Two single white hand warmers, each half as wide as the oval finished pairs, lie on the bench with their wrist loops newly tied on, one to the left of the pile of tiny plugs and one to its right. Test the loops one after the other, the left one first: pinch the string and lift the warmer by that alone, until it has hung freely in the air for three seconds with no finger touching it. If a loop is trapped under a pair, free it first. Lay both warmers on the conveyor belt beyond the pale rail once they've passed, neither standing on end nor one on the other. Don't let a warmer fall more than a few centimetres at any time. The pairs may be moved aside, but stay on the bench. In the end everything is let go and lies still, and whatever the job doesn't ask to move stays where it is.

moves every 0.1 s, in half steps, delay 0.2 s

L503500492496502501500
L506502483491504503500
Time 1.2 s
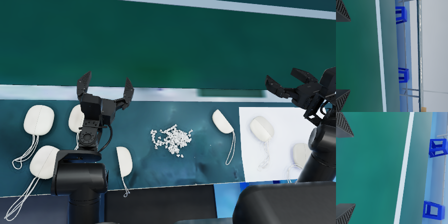C570 R625667347472556578594500534108e629663225 L482673337509527596600501491108e476663189

L512502466483508508500e445482489
L516502454474510511500e432478490
L519498445471512514500
L521496441471512514500
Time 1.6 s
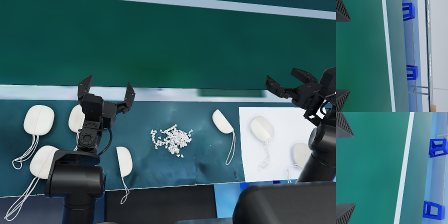C570 R625667347472556578594500534108e629663225 L485675330512540591599504486108e471662188

L519494442471514514500
L519492445471514514500
L518490447473512512500
L521490447473514512500
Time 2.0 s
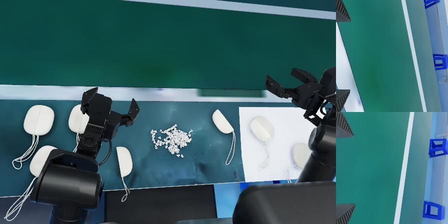C570 R625667347472556578594500534108e629663225 L489677317515562577596508475108e462660193

L517488445474514514500e371442591
L496496467480506514500e383440569
L500496450471508514500e365414585
L501492432463510516500e340370593
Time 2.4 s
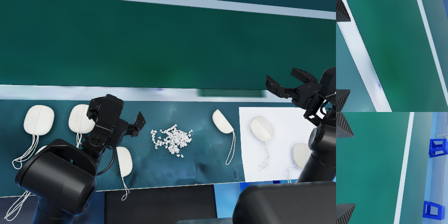C570 R625667347472556578594500534108e629663225 L494677309518571568594509466108e453658202

L504494415454512519500e333334603
L499500404447512523500e348314613
L492510399443512527500e385322617
L486516405446510530500e434364608
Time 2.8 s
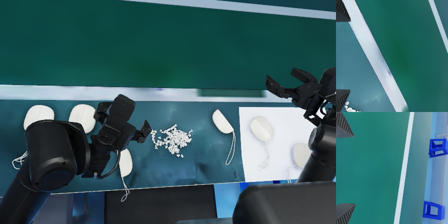C570 R625667347472556578594500534108e629663225 L501675300520582553589508455108e434641217

L493514423457510525500e481426587
L508508439466512516500
L514504454473512512500
L513504468483508508500
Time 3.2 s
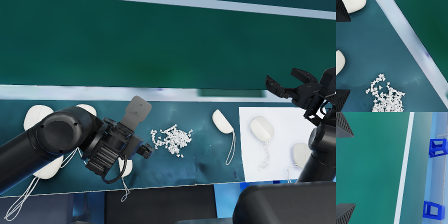C570 R625667347472556578594500534108e629663225 L501677282508597522584505446108e424622234

L509502475487506507500
L506502475487506507500
L503502480489506505500
L503502483490504504500
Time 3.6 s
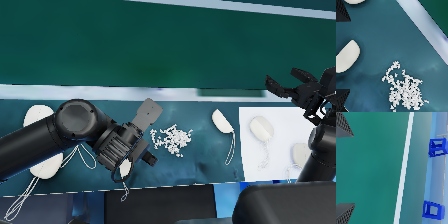C570 R625667347472556578594500534108e629663225 L503678275504599510581502441108e425619242

L504500487493504504500
L504500490494502503500
L503500489494502503500
L504502487493502504500e504480518
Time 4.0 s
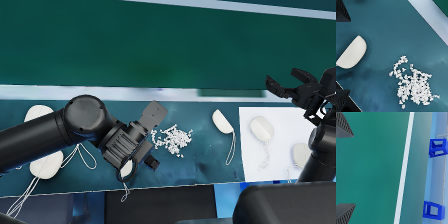C570 R625667347472556578594500534108e629663225 L504678273502600505579501439108e426615246

L503502489493502504500
L500500494
hold
hold
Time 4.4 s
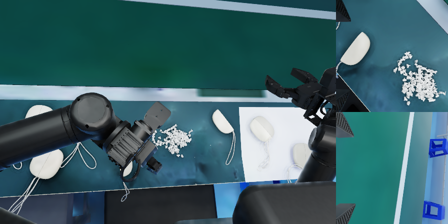C570 R625667347472556578594500534108e629663225 L505678270500600500578500438108e426613249

hold
L499508487501494499494
L496514473501488499494
L492524449503478500483
L493530438504472499485e467478434
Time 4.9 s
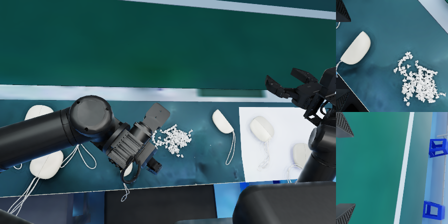C570 R625667347472556578594500534108e629663225 L504680268500600501581500442105e425612246

L497522445500482497490e475478451
L494520448501482499484
L491528442504474499487
L495524441500480497490
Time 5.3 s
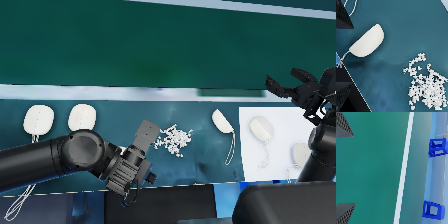C570 R625667347472556578594500534108e629663225 L503685259501600505590501457089e420610235

L497524439500480497484
L494528439501474499487
L497522436497480497491
L497520445499484499485
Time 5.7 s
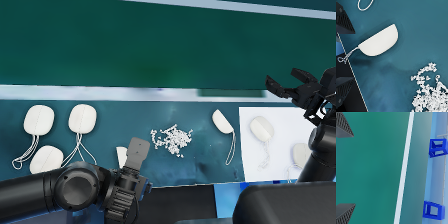C570 R625667347472556578594500534108e629663225 L502690249501600509597501474071e417607224

L495518455500484500487
L498516452496486499490
L498514460499488499500
L498512469499490499500
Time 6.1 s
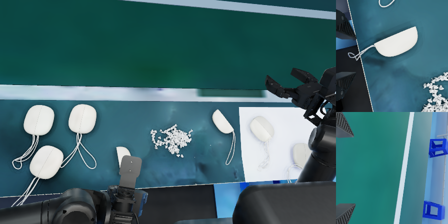C570 R625667347472556578594500534108e629663225 L501694242501599510599501484058e416605218

L500506475496494499500
L499504484500496500494
L497506486500494500494
L498508480497494500495
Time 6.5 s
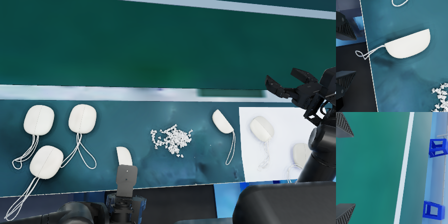C570 R625667347472556578594500534108e629663225 L501696238501599510599500490055e416605215

L497506483500494500500
L497508483500494500500
L497506483
L499502490
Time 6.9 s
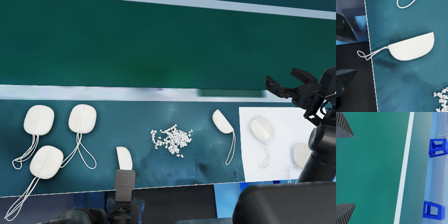C570 R625667347472556578594500534108e629663225 L500697235501599511600500495050e416605214

hold
hold
hold
L499514501
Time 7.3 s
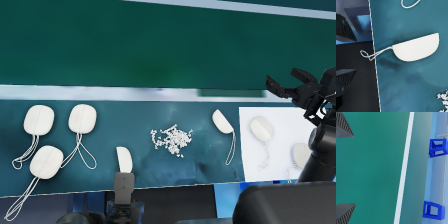C570 R625667347472556578594500534108e629663225 L500697234501599510600500495050e416605214

L499528504
L500544506
L500550506
L500546503
L500524500
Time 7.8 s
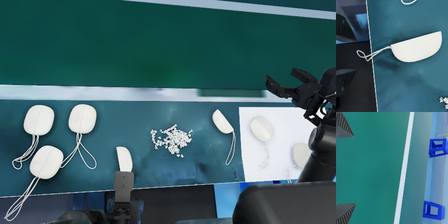C570 R625667347472556578594500534108e629663225 L500705235501599510600500495050e417609215

L500520500500500500495
L500522503501500499495
L500524503
L500520500
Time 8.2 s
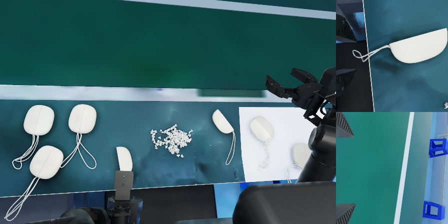C570 R625667347472556578594500534108e629663225 L500710236501599511600500495047e417612217

L501516501
L501512499
L503512500
L501514501
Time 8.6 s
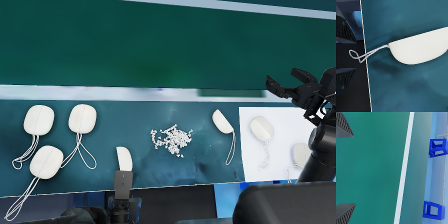C570 R625667347472556578594500534108e629663225 L500713236501599511600500495046e418614218

L501514501
L500508500500500500494
L501502499500500500494
L503500500500500500489
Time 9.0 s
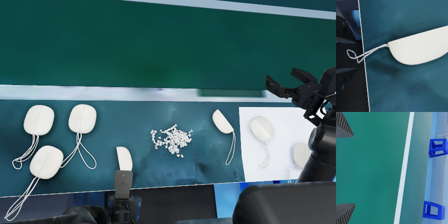C570 R625667347472556578594500534108e629663225 L500715236501599511600500495044e418615218

L503500500500500500489
L501500499499500499489
L501500499499500499489
L499500501500500500489
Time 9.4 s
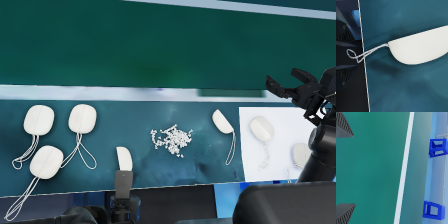C570 R625667347472556578594500534108e629663225 L500715236501599511600499496032e418615218

L500500503501500501489
L500500503500500500489
L503500500499500499489
L499500501500500500490
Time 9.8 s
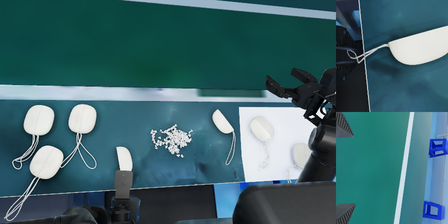C570 R625667347472556578594500534108e629663225 L500715236501599511600500496020e418615218

L499500501501500501492
L499500501501500501494
L500502497499500499495
L501502496499500499495
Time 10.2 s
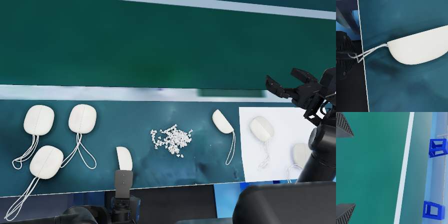C570 R625667347472556578594500534108e629663225 L500715236500599511600500496005e418615218

hold
hold
hold
hold
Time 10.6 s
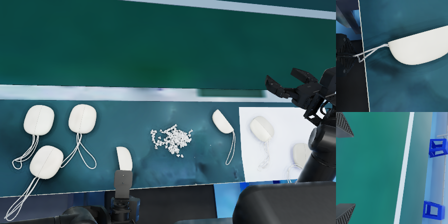C570 R625667347472556578594500534108e629663225 L500715236501599511600500496001e418615218

L501500501500500500504
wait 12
L500494500500500500490
L500488500
L500472500
L500460500
L498448507
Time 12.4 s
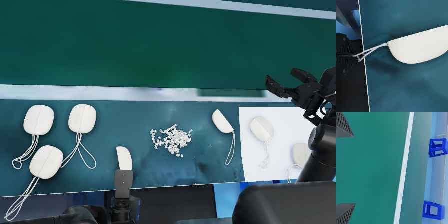C570 R625667347472556578594500534108e629663225 L500713236501599510600500496001e418614218

L497442511
L495442524
L494442531503502500499
L489444544507510499499
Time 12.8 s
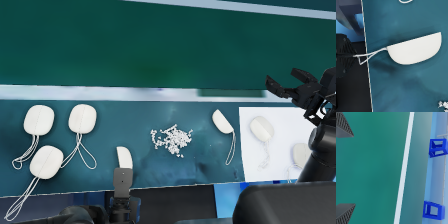C570 R625667347472556578594500534108e629663225 L499702237501600509600500496001e416607215

L488448551510516496499
L483450561514522495499
L483450563517528495499
L480454566520530495499
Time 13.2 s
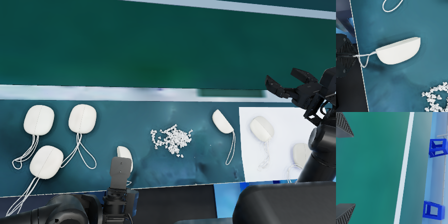C570 R625667347472556578594500534108e629663225 L498692246505599513599497484001e415597211

L479456567520530495499
L473460570518528496499
L475460572518528496499
L481476549513516499499
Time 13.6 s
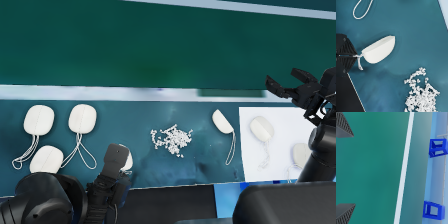C570 R625667347472556578594500534108e629663225 L495684256514597521593494464001e416588205

L482476542511516500499e504482493
L485468545513524496499e504480490
L481458546513522496499
L484454538511518497499
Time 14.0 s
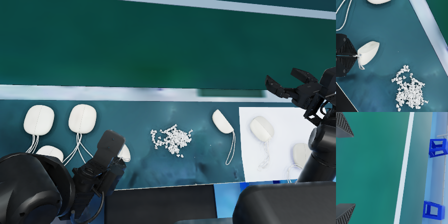C570 R625667347472556578594500534108e629663225 L492677267523593528584495447001e417584202

L487456527510514499499
L491458517508512500499
L494470511506508500499
L496480507504504501499
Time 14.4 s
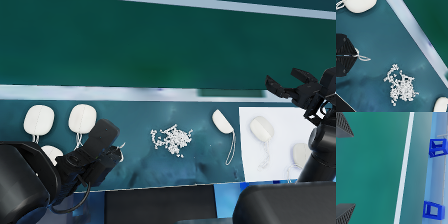C570 R625667347472556578594500534108e629663225 L491669272528591530578496437001e418582198

L496492504
L499496501
L500500497
hold
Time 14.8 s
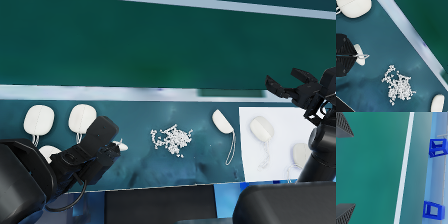C570 R625667347472556578594500534108e629663225 L490666273528591531577498436001e418581196

hold
hold
hold
hold
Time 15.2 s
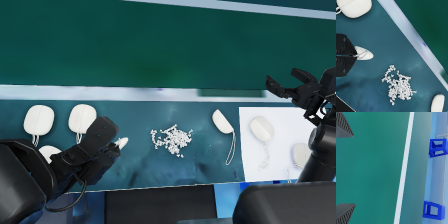C570 R625667347472556578594500534108e629663225 L490666273528591531577498436001e418581196

hold
hold
hold
hold
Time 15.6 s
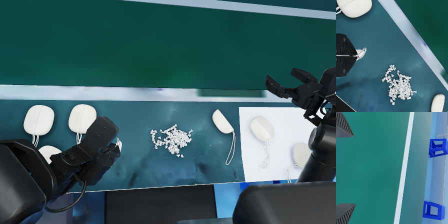C570 R625667347472556578594500534108e629663225 L490666273528591531577498436001e418581196

hold
hold
hold
hold
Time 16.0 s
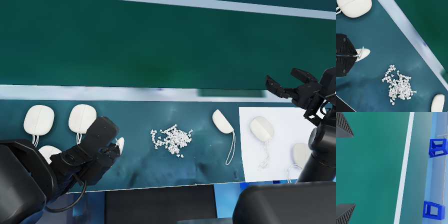C570 R625667347472556578594500534108e629663225 L490666273528591531577498436001e418581196

hold
hold
hold
Re528492492
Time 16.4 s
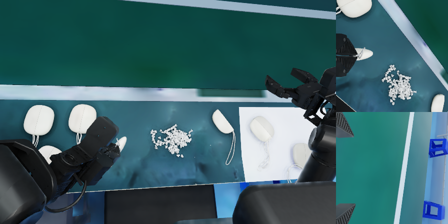C570 R625667347472556578594500534108e630662224 L490666273528591531577498436001e418581196

Re555482485
R509500497e565474481
R509502497e568470481
R516504499e575462480
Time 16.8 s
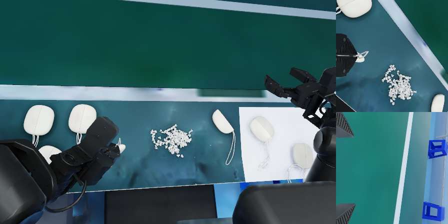C570 R623667348470555578594501535108e636660223 L490666273528591531577498436001e418581196

R521504499499504496500e581456480
R523500498500504494500e582450482
R518500499499506496500e582444482
R509500497e582440485
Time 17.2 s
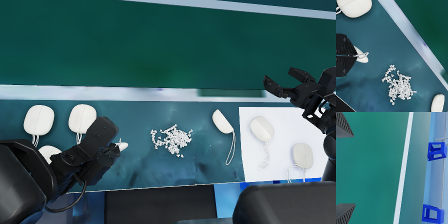C570 R624667348470555578593501536108e645656220 L490666273528591531577498436001e418581196

R506498500
R506500497
R499498499e535472494
Re534472492
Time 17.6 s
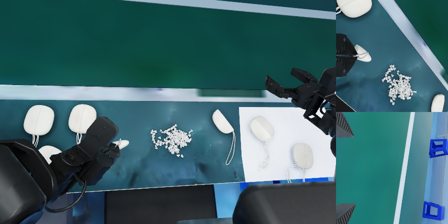C570 R625667347472556578594499534108e653650219 L490666273528591531577498436001e418581196

R504502499
hold
hold
hold
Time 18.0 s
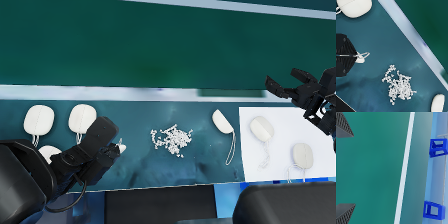C570 R626667347472556578594500534108e656648218 L490666273528591531577498436001e418581196

hold
hold
hold
hold
